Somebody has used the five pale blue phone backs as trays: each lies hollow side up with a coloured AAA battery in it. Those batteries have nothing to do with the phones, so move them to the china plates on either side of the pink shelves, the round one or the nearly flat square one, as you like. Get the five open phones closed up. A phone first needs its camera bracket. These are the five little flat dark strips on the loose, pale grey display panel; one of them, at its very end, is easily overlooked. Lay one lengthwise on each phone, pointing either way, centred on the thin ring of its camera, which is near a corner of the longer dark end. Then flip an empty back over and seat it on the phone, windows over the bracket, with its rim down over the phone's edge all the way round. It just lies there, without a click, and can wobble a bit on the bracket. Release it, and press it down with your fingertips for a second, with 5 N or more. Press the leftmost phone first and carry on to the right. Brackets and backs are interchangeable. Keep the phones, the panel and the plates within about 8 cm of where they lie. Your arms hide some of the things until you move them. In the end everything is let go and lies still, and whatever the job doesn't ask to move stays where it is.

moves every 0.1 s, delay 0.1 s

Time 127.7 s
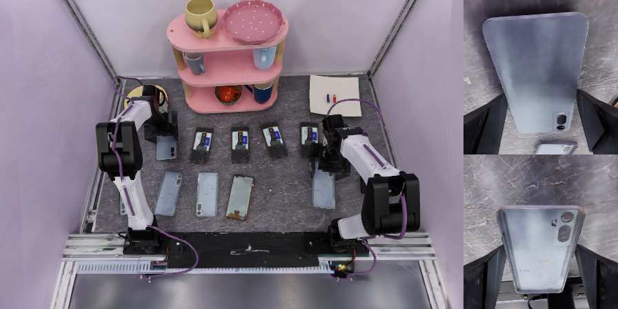C562 R569729350497600506599504490080 L417742393501598519599496514080

R499486498 L500503501499500501490
R498488499 L500503501498500502490
R498492499 L500503501498500503490
R498494499 L500502501498500503490
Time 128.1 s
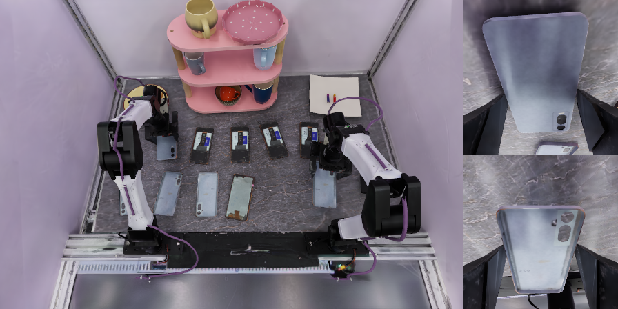C562 R569727350497600506599504490080 L417743393499599516599498514080

R498495500 L500501501499500503490
R498495500
R498495501
R499495501
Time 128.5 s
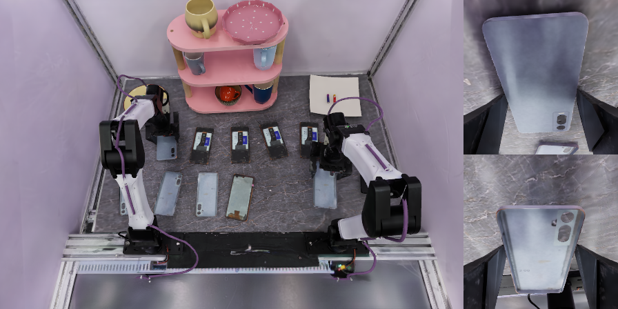C562 R569727350497600506599504490080 L417743393497599515599501514080

R499497501
hold
hold
hold
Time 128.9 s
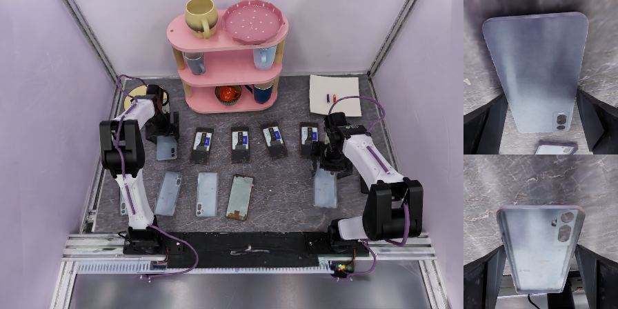C562 R569726350497600508599504490080 L417743393497599515599501514080

R495500505502496502490 L501500501500500500514
R491499510504492504490 L501500500500500500506
R485498518508486506490 L502489500500500500505
R479497526512482508490 L502479499
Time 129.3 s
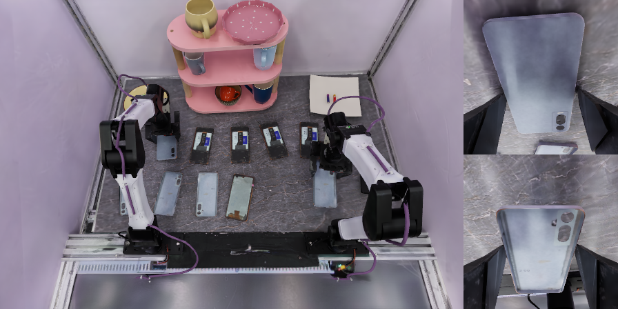C562 R568726350495600509600506494080 L417743394497599515599501514085

R476496531514479510490 L499473500498500500500
R474495534516477510490 L495470499496499499500
R473494535517476510490 L495477496495500499500
R472494535518475510490 L495487491494500499500
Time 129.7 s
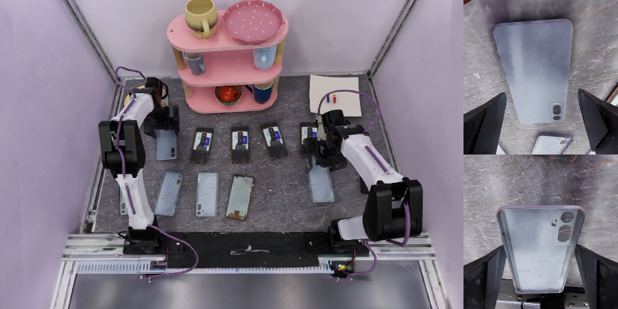C562 R562724357484597517598513514080 L418734398497598518599501514085

R471493534518475510490 L497502486493500499462
R471492534518476509490 L498510486493500499462
R470491533519476509490 L498515490495500499473
R469490532519475508490 L498519491496500499500
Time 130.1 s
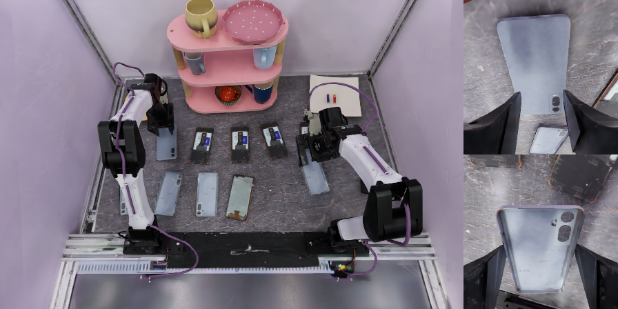C562 R555722363472592526591517537080 L418733396497599514599501514047

R469489532520475508490 L498520491497500499500
R469489531520475508490 L498522492
R469489530521476508490 L498520494
R468489529521476508490 L498517496
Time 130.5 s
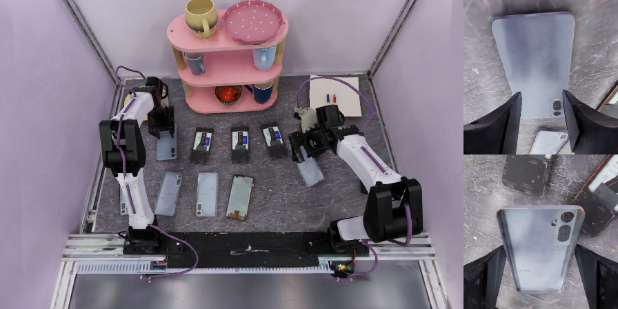C562 R548719370460586533580515558080 L418737395497599513599501514047

R468489528521476507490 L497516496
R468490525521476507490 L498515496
R468490523521476506490 L498516495
R468489522521476506490 L498516495
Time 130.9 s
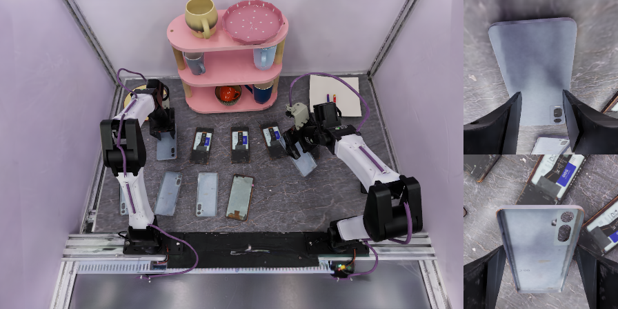C562 R540714376449577538566506575080 L418740395497599514599501514047

R468490519521476506490 L497522489495500499500
R468491517521476506490 L497527483492500500500
R468490516522477506490 L497532478489500500500
R468490514522477506490 L497539472486500500500
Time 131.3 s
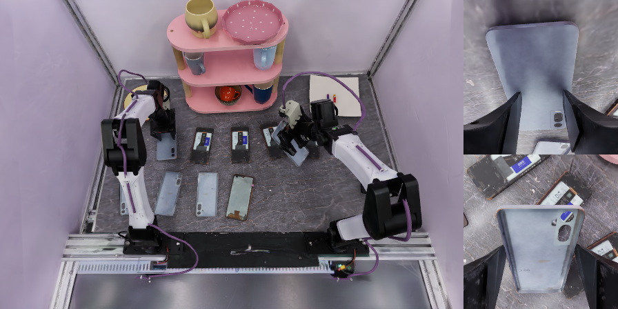C562 R533710380439568540550494587080 L418741396497599513599501514047

R469492511522477506490 L497539473486500500500
R469493509522477505490 L497538473486500500500
R470494506523477505490 L497538473486500500500
R470493505523478505490 L497538473487500500500
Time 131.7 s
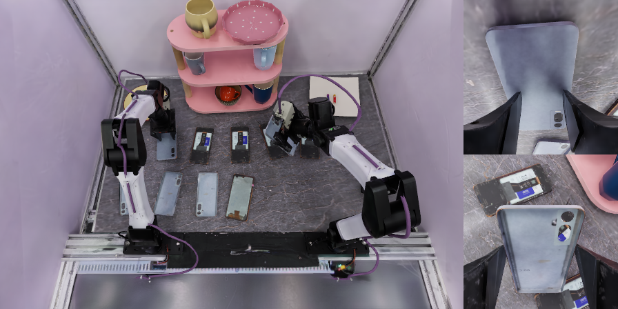C562 R526706383429558540533478592080 L418741396497599513599501514047

R470493503523478505490 L497538473487500500500
R471493502524478505490 L497538473487500500500
R472493500524479505490 L497538473487500500500
R473494498524479505490 L497538473487500500500
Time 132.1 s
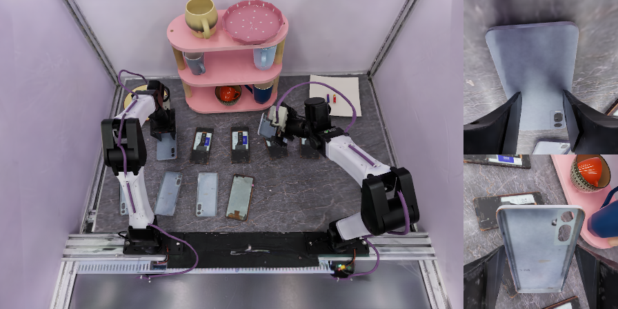C562 R519702384420548537517460590080 L418741396497599513599501514047

R473493496525479506490 L497538473487500500500
R474493494525479506490 L497538473487500500500
R475495491525480506490 L497538473487500500500
R476495489525480505490 L497538473487500500500
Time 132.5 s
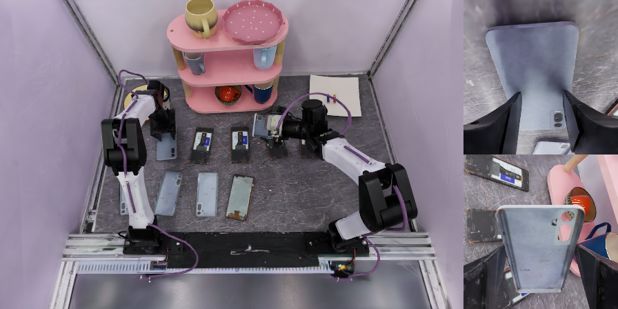C562 R513700383413537532505442581080 L418741396497599513599501514047

R477496487526481505490 L497538473487500500500
R478497486526481505490 L496538473487500500500
R480498483526481506490 L497538473487500500500
R481498481526481506490 L497538473487500500500
